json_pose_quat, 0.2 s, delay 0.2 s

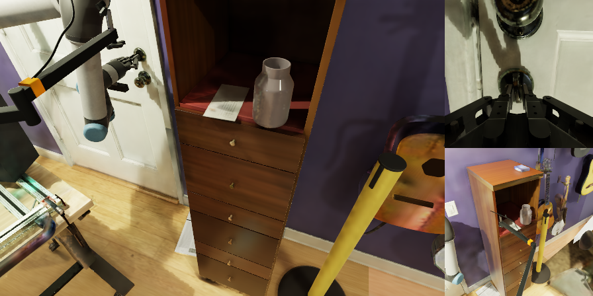R 367 463 -69, 28 96 -1, -96 28 -4, 14. Camera 863 -617 418, -8 74 -67, 99 10 -1
{"arm": {"position": [0.367, 0.463, -0.069], "rotation": [0.572, -0.436, 0.559, 0.413], "gripper": 0.014}}

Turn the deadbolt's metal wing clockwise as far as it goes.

{"arm": {"rotation": [0.445, -0.280, 0.650, 0.549], "gripper": 0.013}}
